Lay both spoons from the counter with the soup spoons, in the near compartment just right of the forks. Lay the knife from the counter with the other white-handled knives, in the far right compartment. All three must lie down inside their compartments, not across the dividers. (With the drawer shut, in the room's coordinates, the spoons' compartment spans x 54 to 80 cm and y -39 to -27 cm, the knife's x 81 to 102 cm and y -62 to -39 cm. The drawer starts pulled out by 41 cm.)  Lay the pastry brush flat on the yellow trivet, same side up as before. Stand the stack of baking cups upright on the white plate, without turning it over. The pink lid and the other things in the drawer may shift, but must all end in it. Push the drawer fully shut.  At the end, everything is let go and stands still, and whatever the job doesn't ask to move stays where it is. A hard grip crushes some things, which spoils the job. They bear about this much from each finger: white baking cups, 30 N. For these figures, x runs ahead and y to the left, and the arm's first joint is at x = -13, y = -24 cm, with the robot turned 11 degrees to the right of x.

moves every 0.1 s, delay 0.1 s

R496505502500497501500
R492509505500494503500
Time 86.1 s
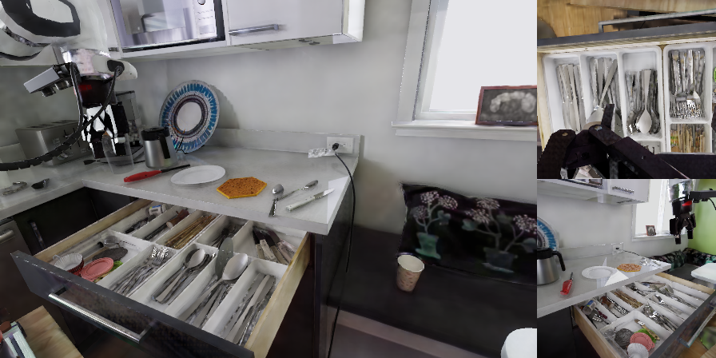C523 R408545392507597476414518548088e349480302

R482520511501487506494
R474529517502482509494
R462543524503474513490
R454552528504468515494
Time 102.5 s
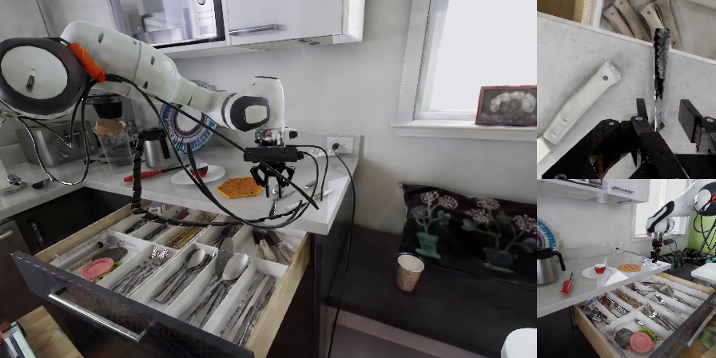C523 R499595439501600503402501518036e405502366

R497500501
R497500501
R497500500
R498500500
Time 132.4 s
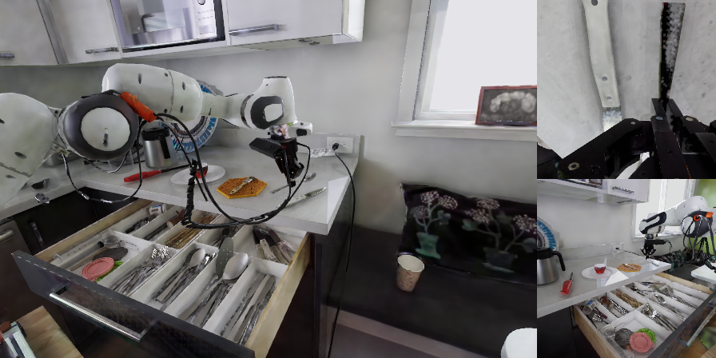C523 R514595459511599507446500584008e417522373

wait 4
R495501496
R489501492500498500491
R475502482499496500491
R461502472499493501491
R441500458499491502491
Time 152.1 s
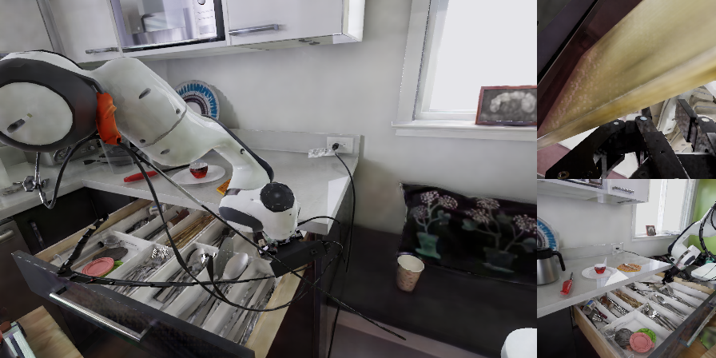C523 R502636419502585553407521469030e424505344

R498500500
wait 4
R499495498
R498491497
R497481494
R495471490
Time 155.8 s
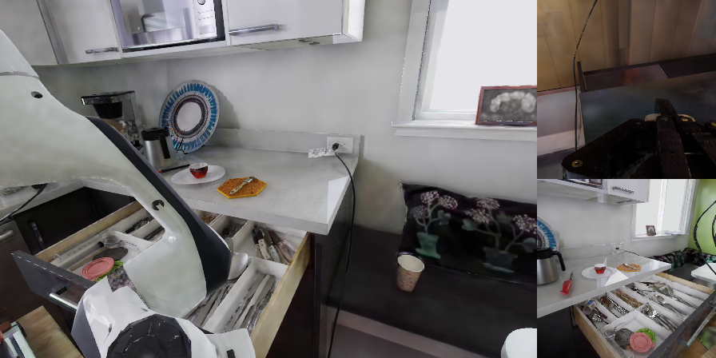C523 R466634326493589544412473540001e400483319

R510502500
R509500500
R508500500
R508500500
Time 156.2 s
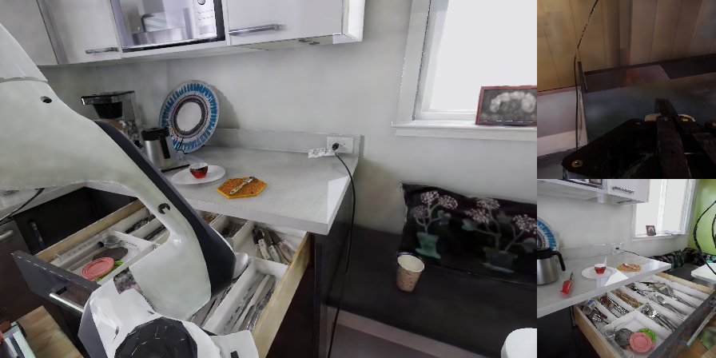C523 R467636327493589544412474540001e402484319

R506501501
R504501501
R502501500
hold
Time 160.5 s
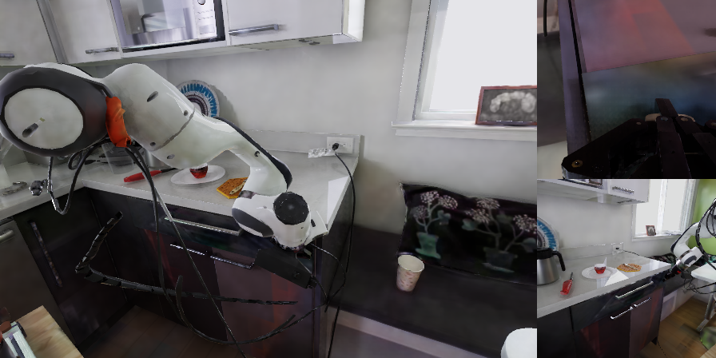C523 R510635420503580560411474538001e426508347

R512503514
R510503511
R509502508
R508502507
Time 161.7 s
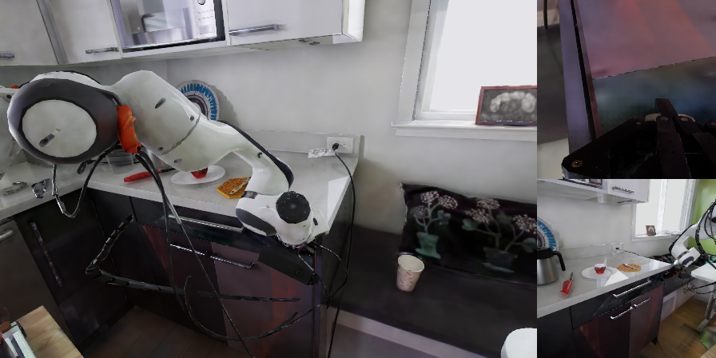C523 R513636423505579561412474540001e427511349

R502499503
R502499503
R502499503
R502499503
R502499503
R502499503
R502499503
R501499500
R500498497
R496496490500500500514
R493493483500500500508
R489489476500500500517
R484485469500499500509
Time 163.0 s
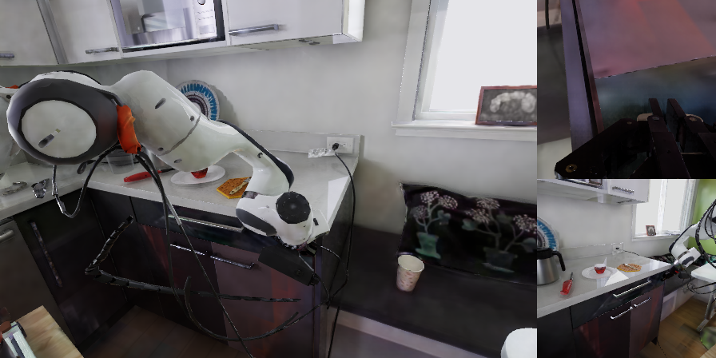C523 R514636423505579561412474541013e427511348

R479480465500499500526
R475476464500498500516
R472473465500498501534
R469472466501497501525
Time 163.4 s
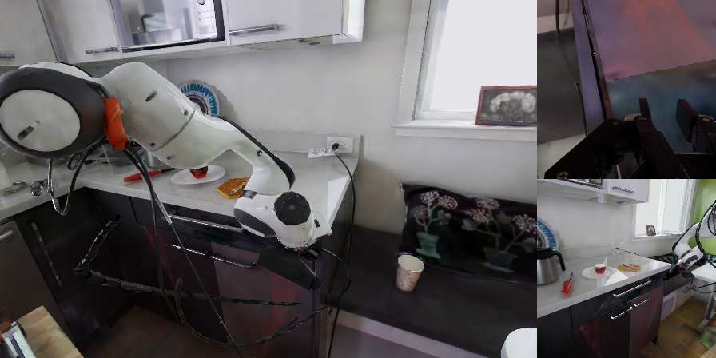C523 R514633416507579560413475543036e426507345

R468472467501497501532
R468473466501497501522
R469475468501497501529
R470477471501497501519
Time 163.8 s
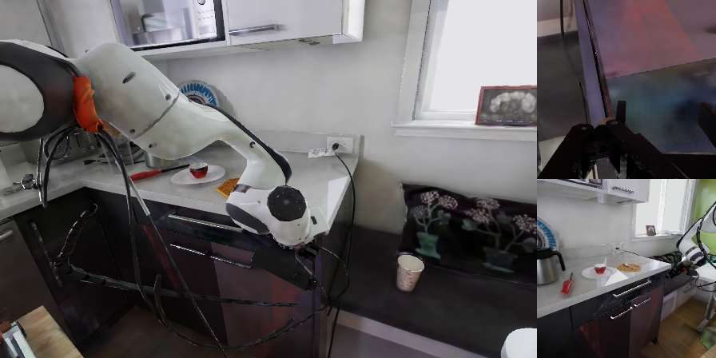C523 R511627410507579560413476543070e422501341

R472481475501497502516
R475485479501497502509
R477490482501497501500
R480493485500497501500
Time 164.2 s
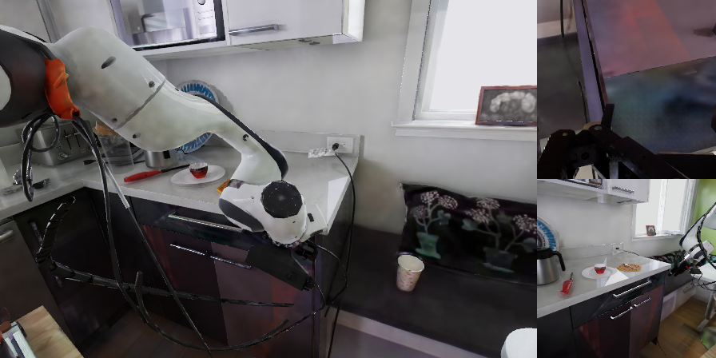C523 R509622406507579561413475542088e418497339

R481495486500497501500
R482495487
R482495487
R484495488
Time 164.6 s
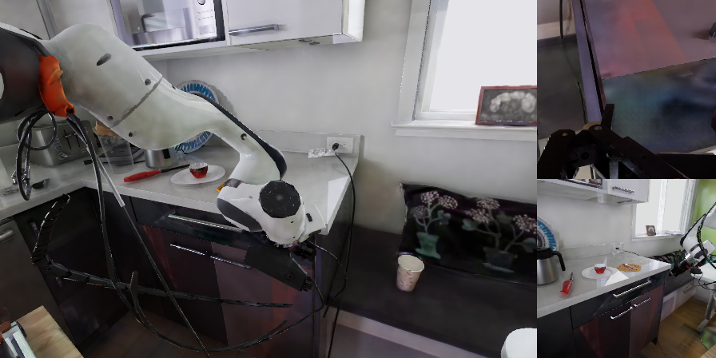C523 R507622405506579561412475542088e417496339

R488496491
R492498495
R496500499
R500502501
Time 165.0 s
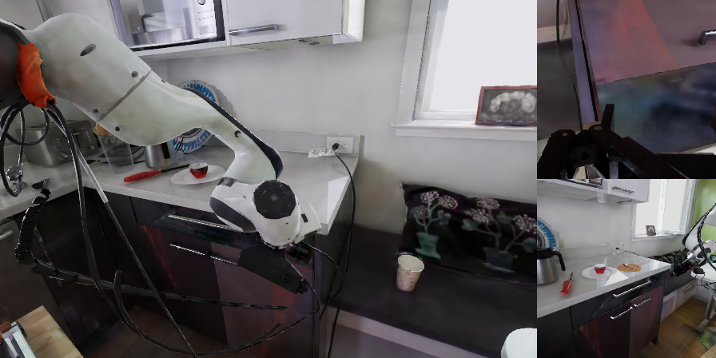C523 R503620402505579561412475540088e415494337

R502502502
R503502503
R503502503
R503502503
R503502503
R503502503
R503502503
R503502502
R503502502
R502502502
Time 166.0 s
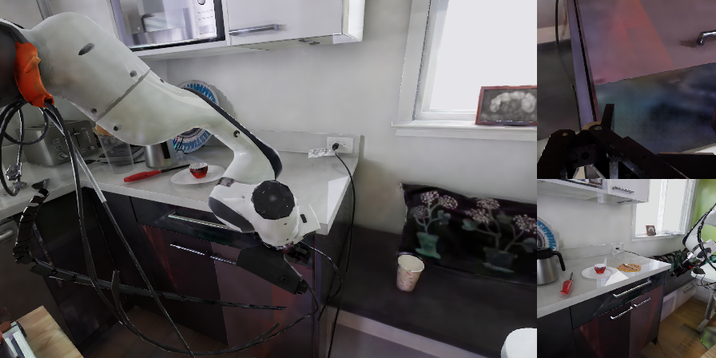C523 R503620402505579561412474540088e414494337

R502501502
hold
hold
hold
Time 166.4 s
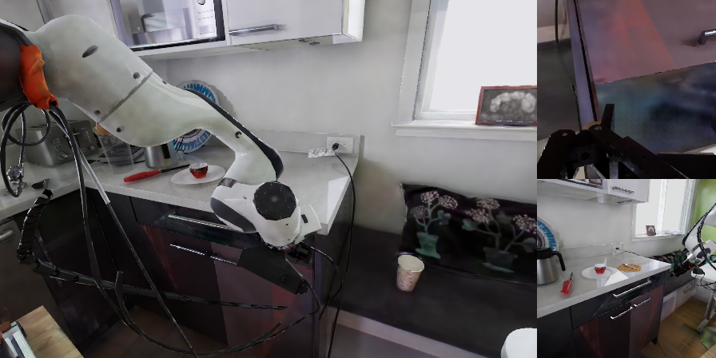C523 R504621403505579561412474540088e415494338

hold
hold
hold
hold
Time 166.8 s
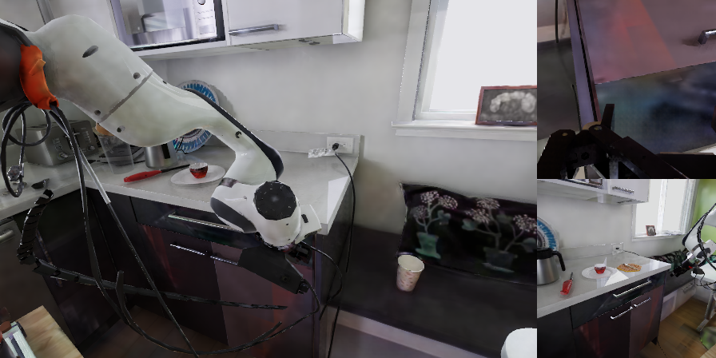C523 R504621403505579561412474540088e415494338

done
